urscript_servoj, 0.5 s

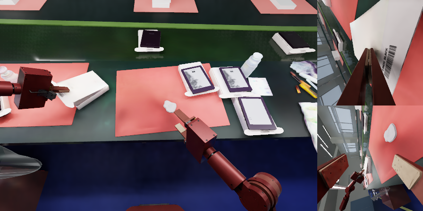R joints 131 -94 -102 -109 25 41 62, 597 -93 107, 83 48 -28, -24 -14 -96, 74. L joints -43 33 31 -84 48 -23 -41, 756 366 85, 50 -50 -71, -49 51 -71, 0. Base. Head 0 60. Camera 402 -2 560, 50 -4 -87, -3 -100 3
servoj([2.2889, -1.6339, -1.7799, -1.8983, 0.4366, 0.7230, 1.0852]) # right
rq_move(0) # right
servoj([-0.7514, 0.5839, 0.5422, -1.4710, 0.8395, -0.3966, -0.7174]) # left
rq_move(255) # left
set_base([0.000, 0.000, 0.0000])
set_head([0.0001, 1.0503])

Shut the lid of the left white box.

servoj([-0.6663, 0.5871, 0.5074, -1.4406, 0.8019, -0.3682, -0.6414]) # left
set_base([0.000, 0.000, 0.0002])
set_head([0.0004, 1.0480])
